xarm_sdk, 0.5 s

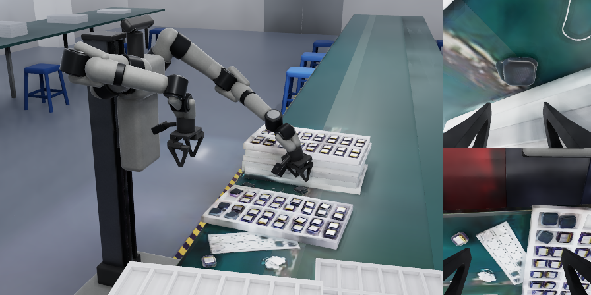R 296 -263 239, 0 -1 -100, 0 100 -1, 89. L 579 136 59, 20 28 -94, -83 56 -1, 49. Camera 930 -1647 828, -33 88 -34, 94 35 0
right.set_servo_cartesian([296.5, -262.7, 238.6, -179.4, 0.2, -179.7])
right.set_gripper_position(841)
left.set_servo_cartesian([579.1, 136.5, 59.3, -179.6, 20.3, -123.8])
left.set_gripper_position(467)

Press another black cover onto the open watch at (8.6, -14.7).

right.set_servo_cartesian([296.7, -262.8, 238.8, -179.4, 0.3, -179.7])
left.set_servo_cartesian([576.8, 138.1, 48.9, -179.8, 20.0, -124.0])
left.set_gripper_position(481)
